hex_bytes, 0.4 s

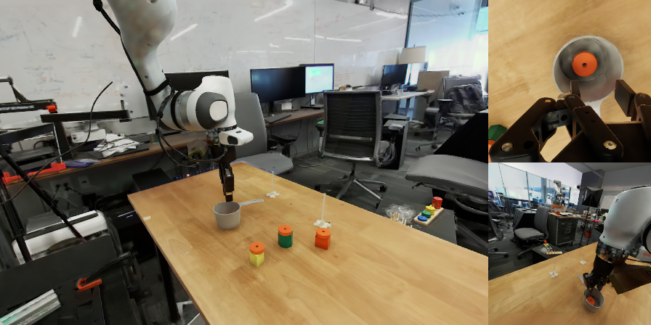R -72 329 676, 0 100 0, -23 0 97, 43. Camera 429, -2 32 95, 100 6 0

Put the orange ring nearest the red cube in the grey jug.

8037FB7BA800800800832
